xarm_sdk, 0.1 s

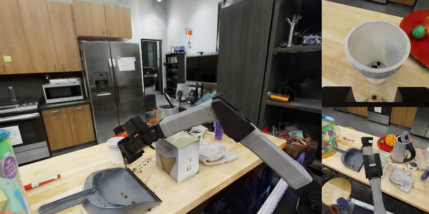R 561 283 30, 77 17 -62, 22 -98 0, 20. Camera 5 548 449, 74 -62 -27, -65 -76 -4
arm.set_servo_cartesian([560.7, 283.3, 29.9, -179.8, -51.8, 12.3])
arm.set_gripper_position(231)

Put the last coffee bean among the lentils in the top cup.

arm.set_servo_cartesian([571.3, 283.8, 27.9, -179.5, -52.2, 11.7])
arm.set_gripper_position(238)
